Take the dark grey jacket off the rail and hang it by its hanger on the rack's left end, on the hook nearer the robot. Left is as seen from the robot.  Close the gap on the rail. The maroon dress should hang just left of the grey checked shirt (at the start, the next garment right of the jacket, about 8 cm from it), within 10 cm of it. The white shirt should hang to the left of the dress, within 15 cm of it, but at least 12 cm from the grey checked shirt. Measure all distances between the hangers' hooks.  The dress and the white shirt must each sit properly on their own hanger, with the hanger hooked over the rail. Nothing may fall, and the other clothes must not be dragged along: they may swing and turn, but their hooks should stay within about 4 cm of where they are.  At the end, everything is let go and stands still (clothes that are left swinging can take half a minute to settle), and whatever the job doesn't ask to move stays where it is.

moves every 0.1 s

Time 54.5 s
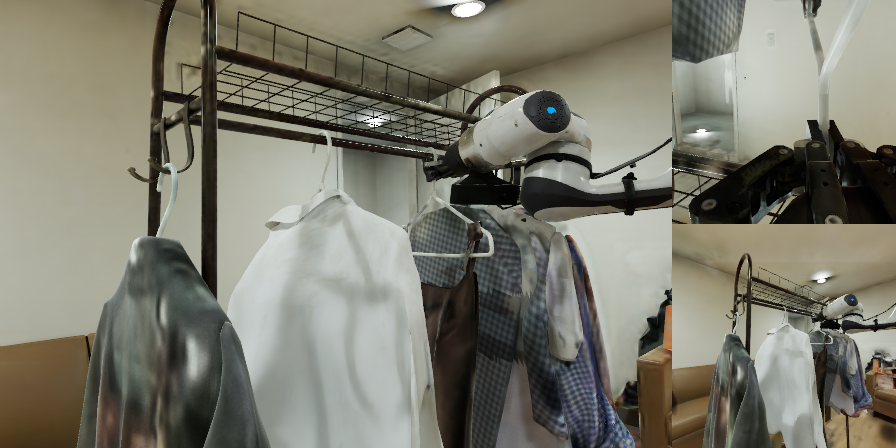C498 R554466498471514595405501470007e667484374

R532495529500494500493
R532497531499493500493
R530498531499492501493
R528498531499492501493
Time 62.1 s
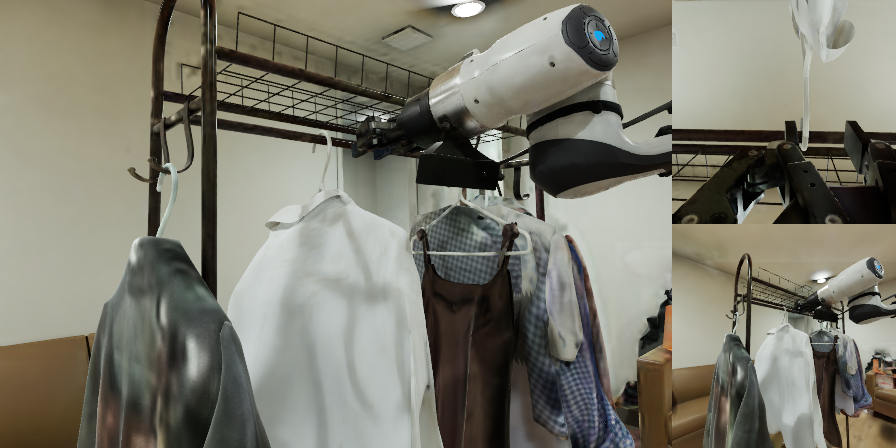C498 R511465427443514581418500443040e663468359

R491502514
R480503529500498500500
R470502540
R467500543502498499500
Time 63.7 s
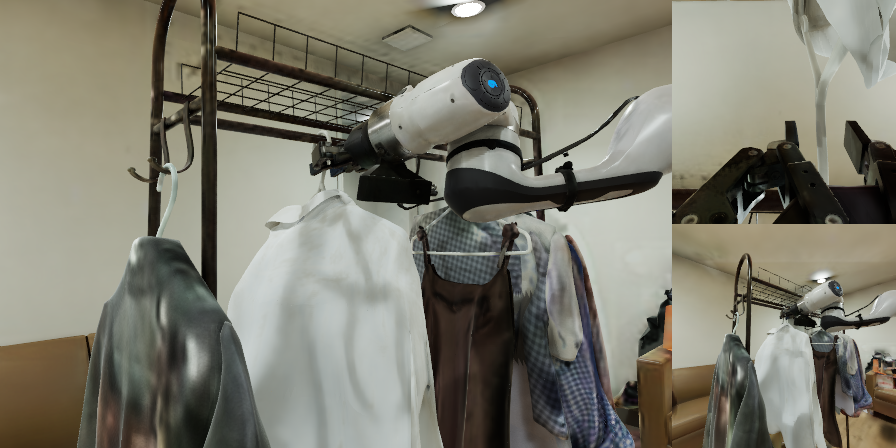C498 R493468451441515580419500441040e641481371

R500494500
R500496500
R500499499
hold
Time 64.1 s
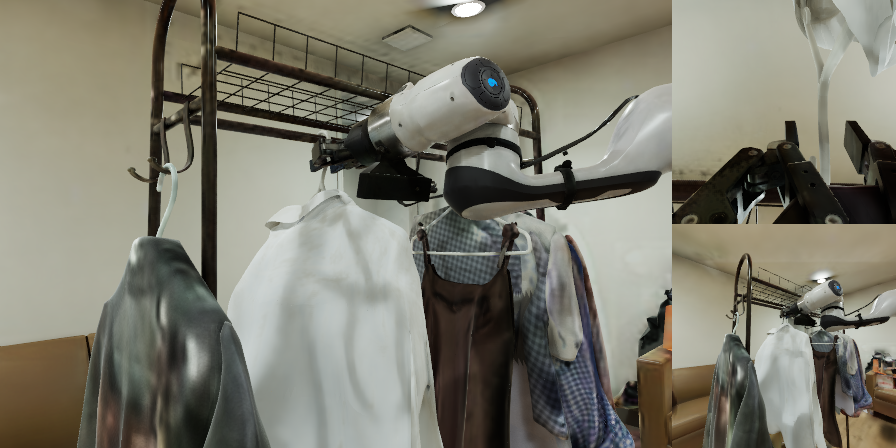C498 R493466452441514580419501441040e641481371

hold
hold
hold
hold
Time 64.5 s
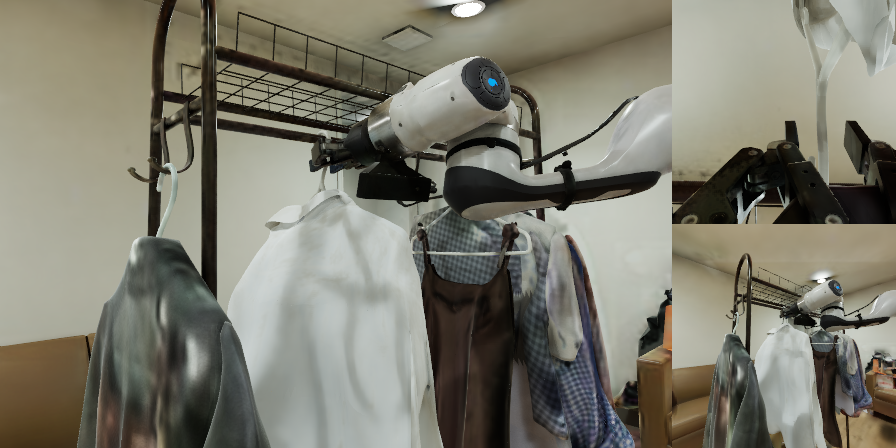C498 R493466451441514580420500440040e641481371

hold
hold
hold
R501500500500500500461
R501500500500501500461
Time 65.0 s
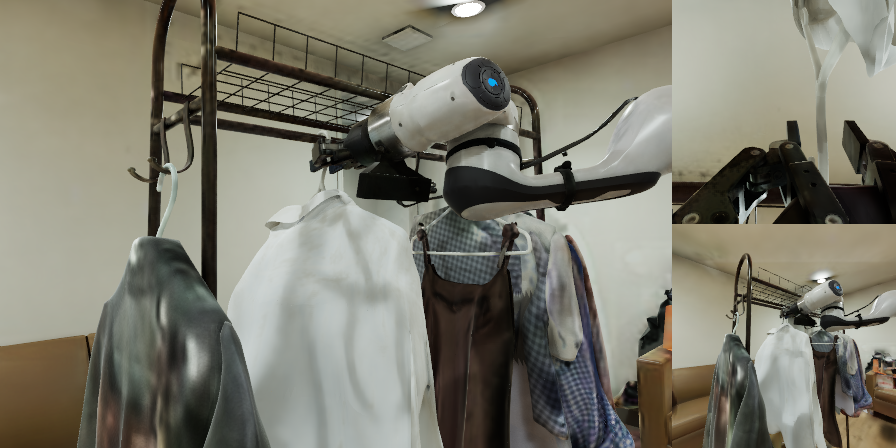C498 R493467451441514579420500440032e641481371

R501500500500501500463
R501500500500501500473
R501500500500501500483
R501500500500501500492
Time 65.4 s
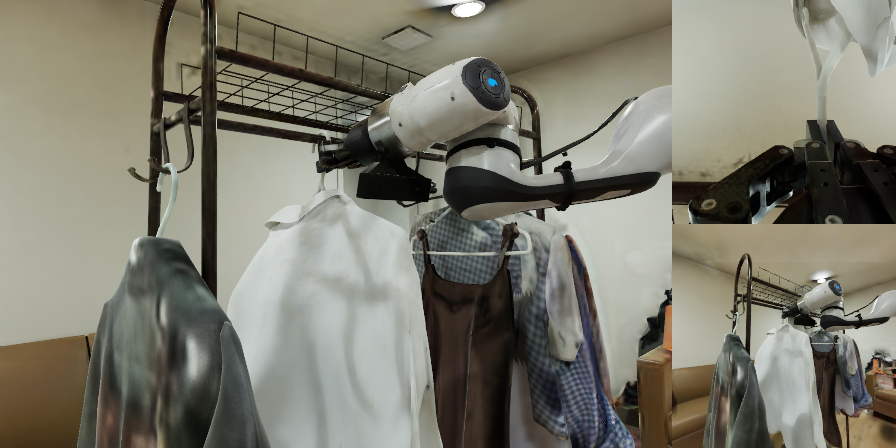C498 R493467451441514579420500440008e641481371

R501500500500501500493
R501500500500501500493
hold
hold
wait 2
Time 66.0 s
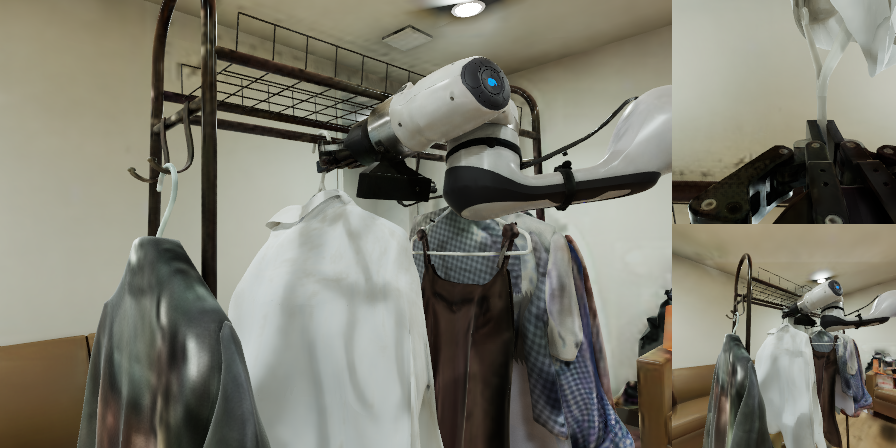C498 R493467452441514580419500441008e641481371

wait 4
R503497502
R506494504
R512494509
R518493513500502500493
R528493520500504500493
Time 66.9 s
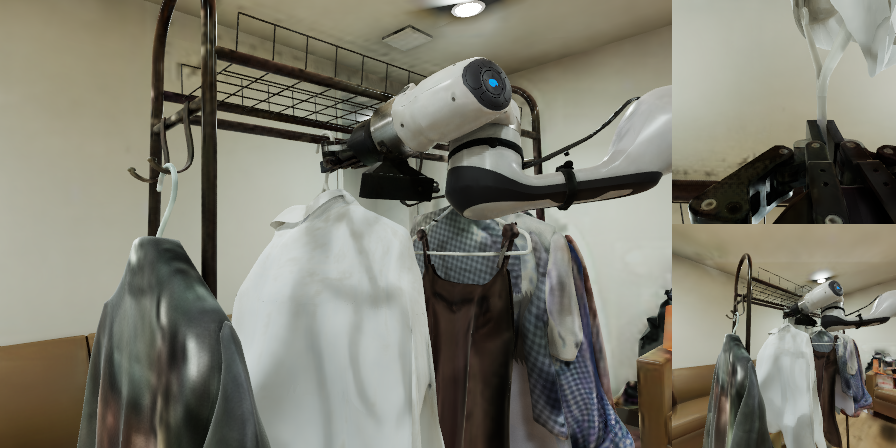C498 R495466453442514581419500442008e642481371

R534494524500505500493
R541495528500506500493
R546496530500507500493
R548497532500507500493
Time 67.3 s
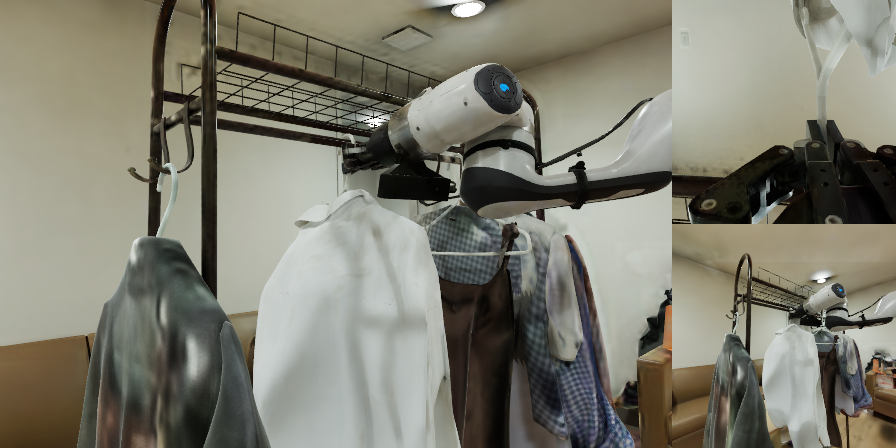C498 R507466464448514584415500448008e648481372

R549496531500508500493
R548496531500508500493
R548496530500508500493
R548495529500508500493
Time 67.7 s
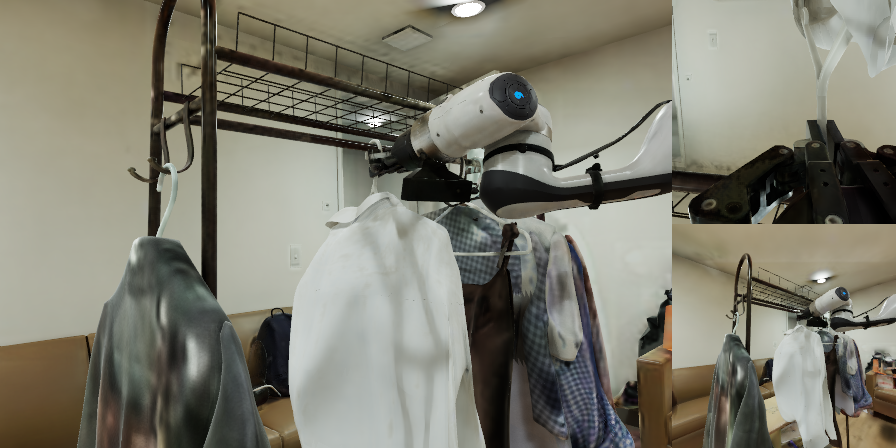C498 R521466475455514588411500455008e654480372

R548495529500509500493
R548495530500509501493
R547495530500509501493
R545495528500508501493
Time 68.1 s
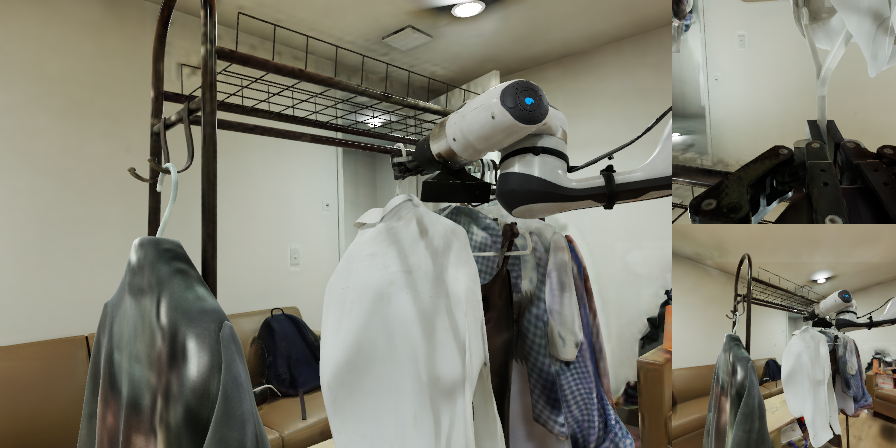C498 R534466485464515592407500463008e659480372

R543495528500507501493
R536495524501506501493
R530496521501505501493
R522499516501503501493
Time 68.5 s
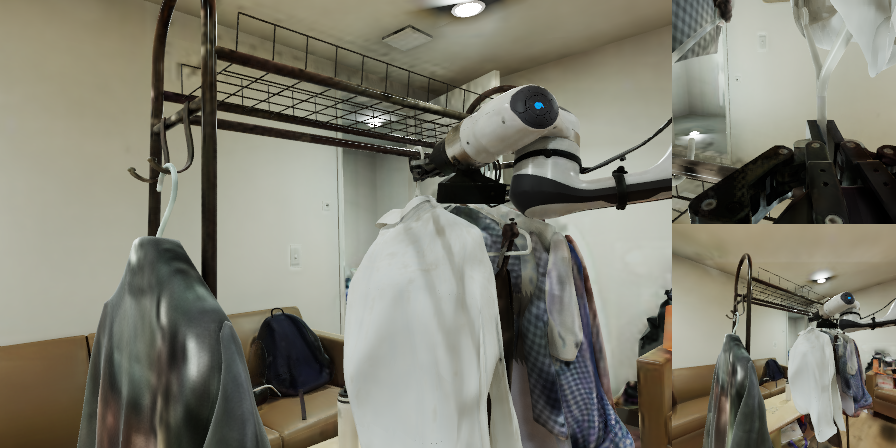C498 R545466492469515594405501469008e662480372

R516501512
R509500508
R505500505
R503499504
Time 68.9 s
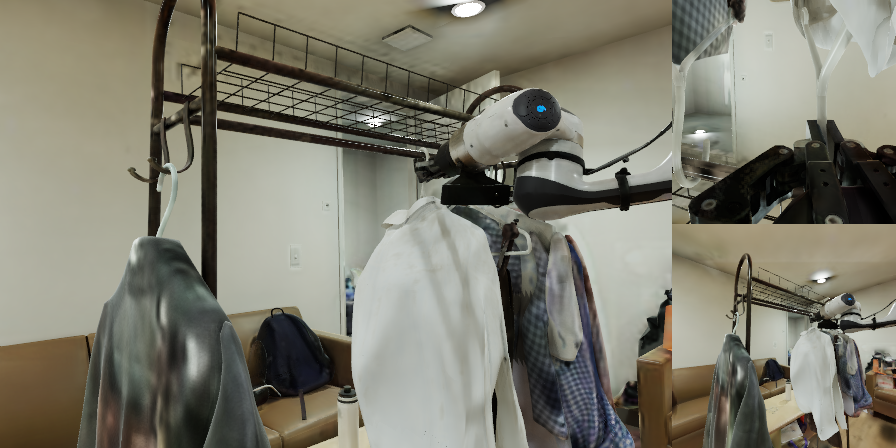C498 R547467494471514595404501470008e663480372

R502499503
R502499503
R502499503
R502499503
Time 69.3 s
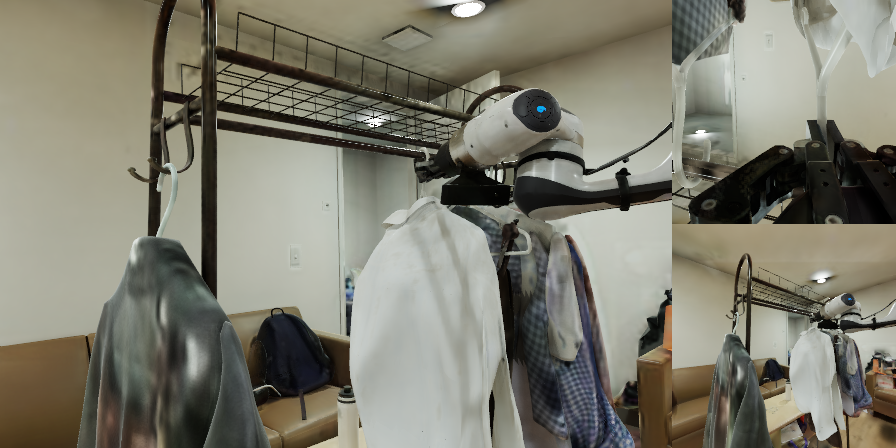C498 R548467494471514595404500471008e663480372

R502499503
R501499502
hold
hold
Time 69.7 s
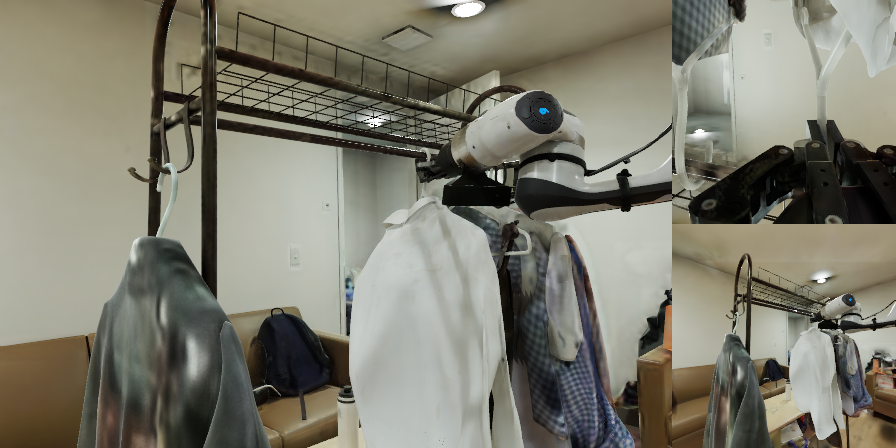C498 R548467495470514594405500470008e663480372

hold
hold
hold
R499499500500500500540
R499499500500500500540
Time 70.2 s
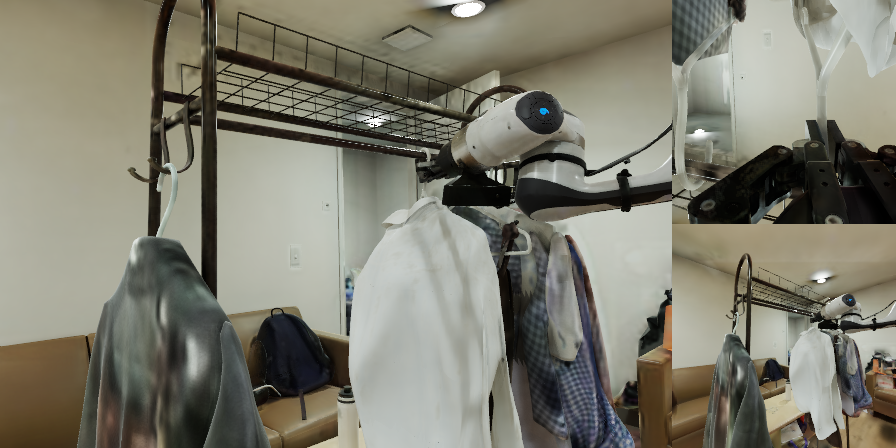C498 R548467495470514594405500470014e663481372

R499500500500500500540
R499500499500500499540
R499501499499500499540
R499501499499500499540
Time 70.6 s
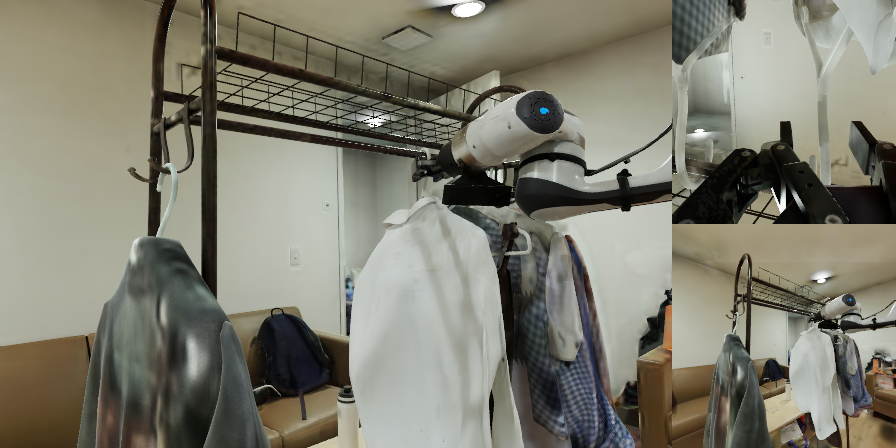C498 R548466495470513594405500470051e663481372

R499501499499500499540
R499501499499500499532
R499501499499500499523
R499501500500501499514
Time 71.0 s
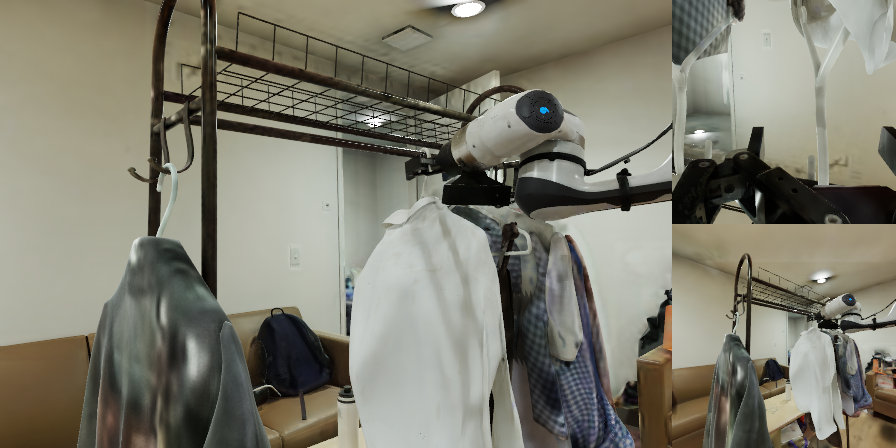C498 R548466495470514594405499470086e663480372

hold
hold
hold
R502500501
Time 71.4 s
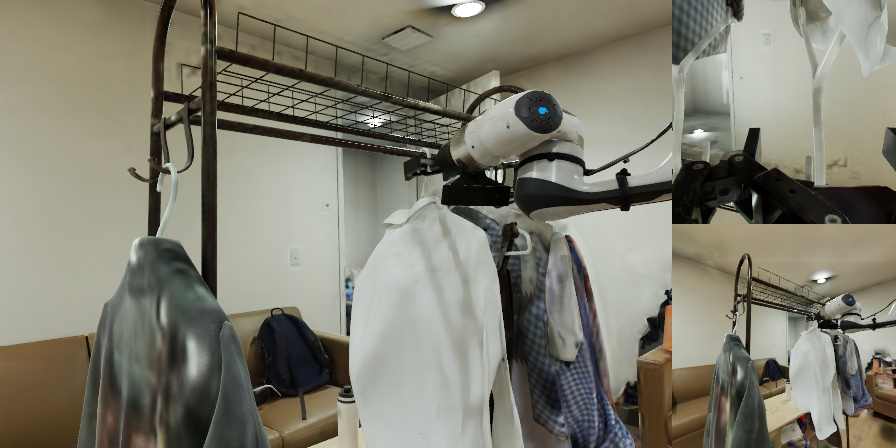C498 R548467495470514594405500470088e663480372

hold
hold
hold
hold
R502499492
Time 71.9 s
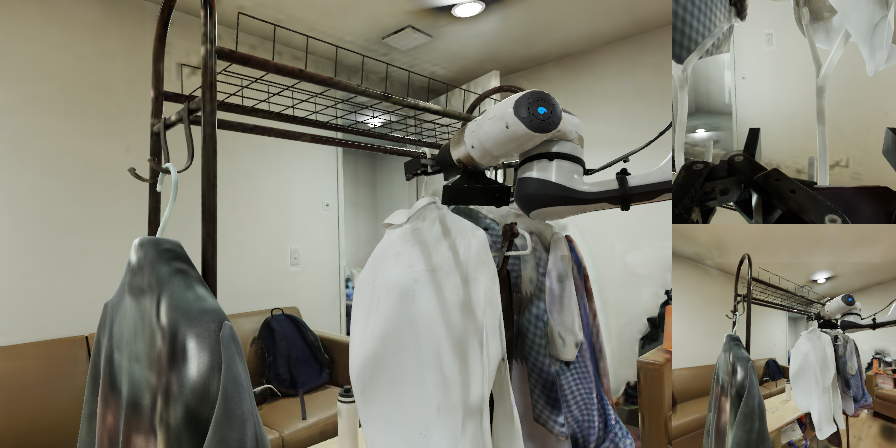C498 R548467495471514595404500471088e663480372

R504499484
R510498466
R516499449
R523500435
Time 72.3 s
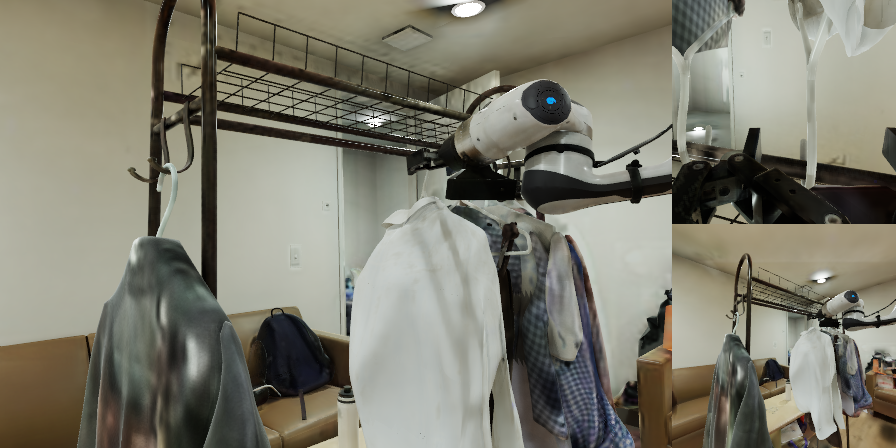C498 R549464488470513594405501470088e667477368

R527503427
R527507426
R526510427
R521511439
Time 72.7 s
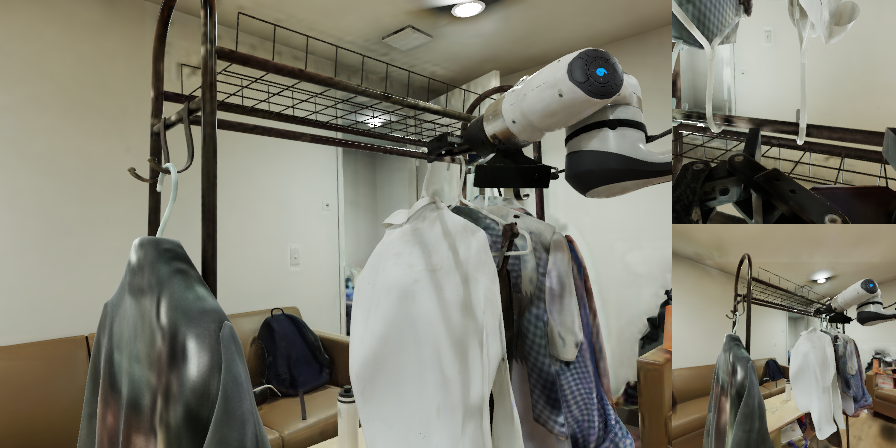C498 R555461471470513595405501470088e677470357

R518511451
R513509469
R510507481499500503500
R507505489499499503500
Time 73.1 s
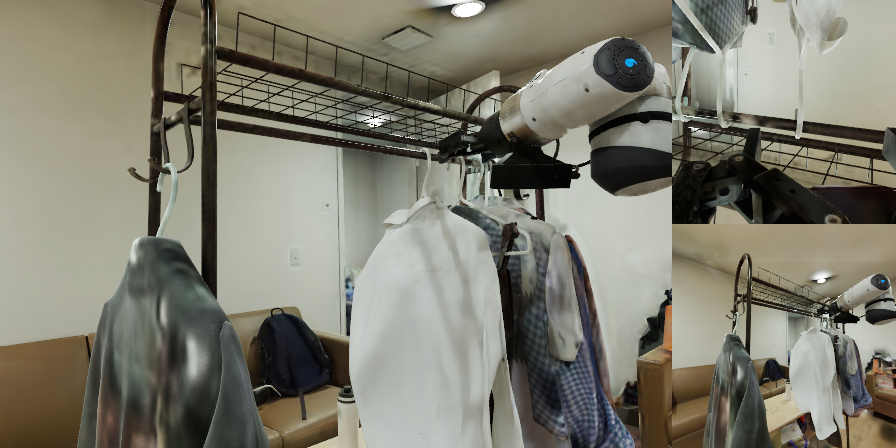C498 R558463461471514595404503471088e683467350

R506503492499499503500
R505502492499499503500
R504501492499499504500
R504501492499499503500
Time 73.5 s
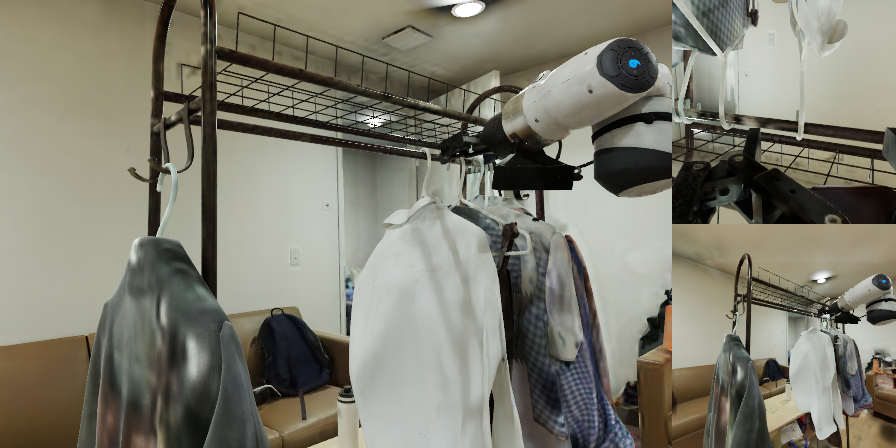C498 R559464460471514595404502471088e683467349

R503501494
R502501497
hold
hold
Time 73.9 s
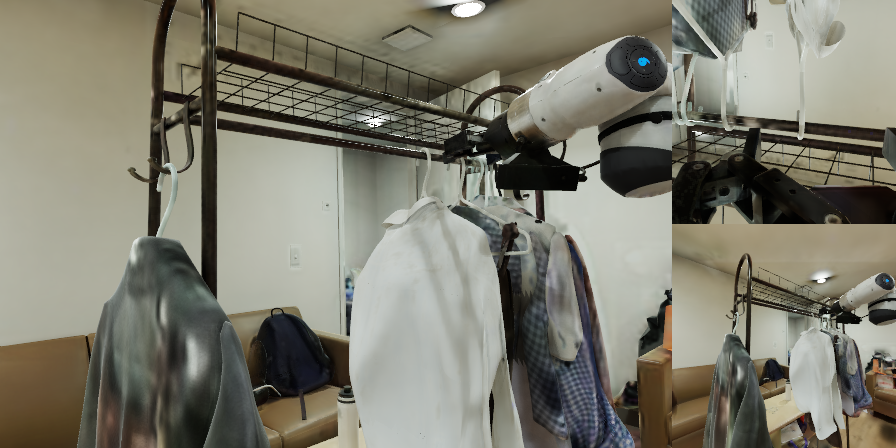C498 R560464458471514594405500470088e685468349

hold
hold
R498498500
R498498500
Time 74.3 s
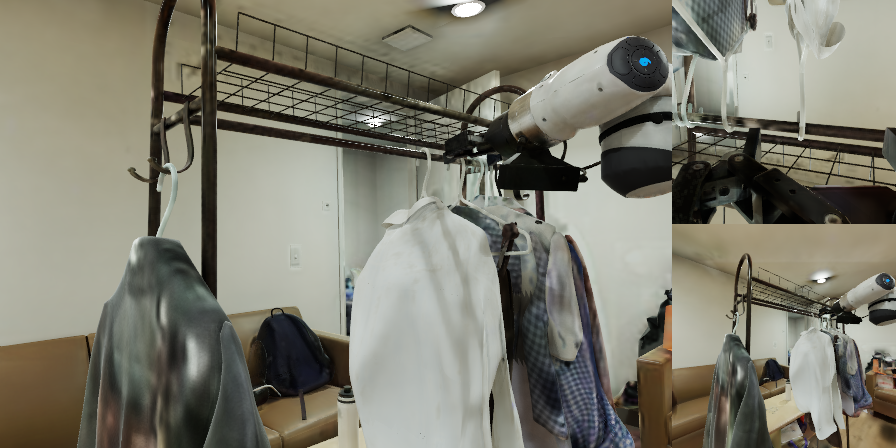C498 R560464458470514594405500470088e686468349

R499498500
R499499501
hold
hold
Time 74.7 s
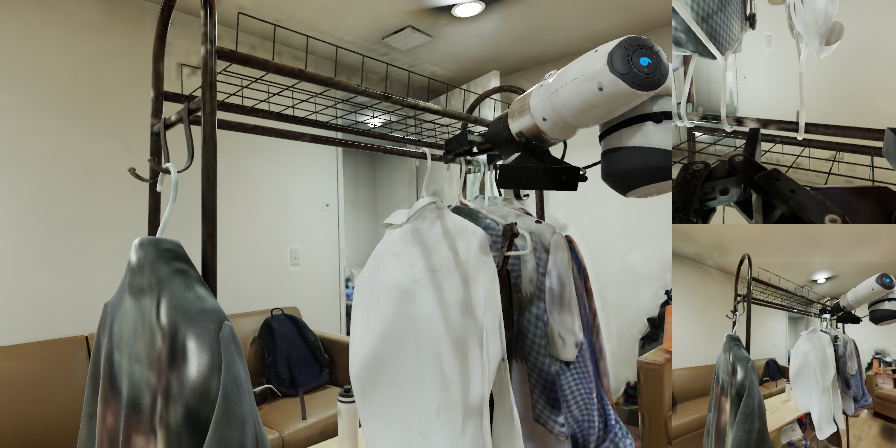C498 R560464458470514594405500470088e686468349

hold
hold
hold
hold
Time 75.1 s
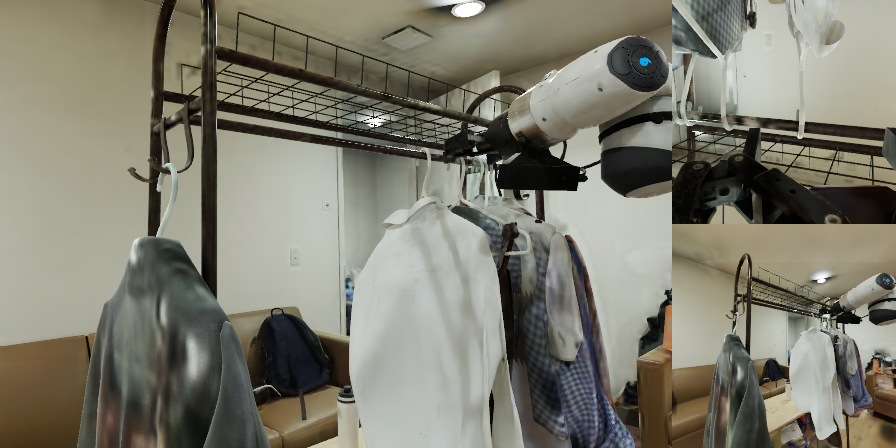C498 R560464458470514594405500470088e686468349

done
